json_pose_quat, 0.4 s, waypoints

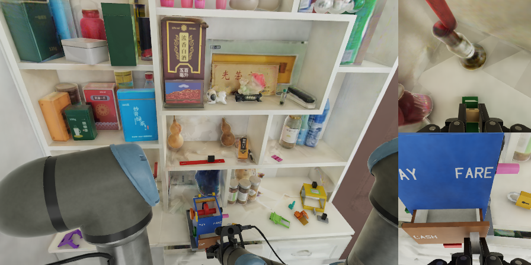R 370 -32 67, 70 8 -71, 10 -99 -1, 11. L 644 307 83, 48 -14 -87, -78 -52 -35, 16. Camera -95 108 817, 86 -9 -50, -8 -100 3
{"right": {"position": [0.370, -0.032, 0.067], "rotation": [0.025, -0.923, -0.046, -0.382], "gripper": 0.011}, "left": {"position": [0.644, 0.307, 0.083], "rotation": [0.062, -0.834, 0.488, -0.249], "gripper": 0.016}}

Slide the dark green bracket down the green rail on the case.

{"right": {"position": [0.377, -0.031, 0.067], "rotation": [0.025, -0.923, -0.045, -0.381], "gripper": 0.000}, "left": {"rotation": [0.062, -0.835, 0.487, -0.249], "gripper": 0.000}}
